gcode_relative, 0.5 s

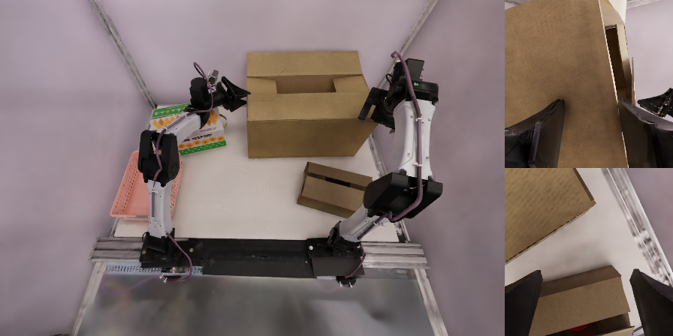R 354 -445 287, 49 -38 -79, -52 -85 8, 86. L 564 17 237, 60 -79 -11, -18 -26 95, 52. Camera -128 -5 838, 50 -1 -87, -2 -100 -1

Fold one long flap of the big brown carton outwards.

T1 G91 G1 X-30.9 Y-11.7 Z-43.4 A7.6 B6.5 C-8.6 S86.2
T2 G91 G1 X-20.6 Y-0.7 Z4.7 A0.7 B-2.5 C-8.4 S50.4
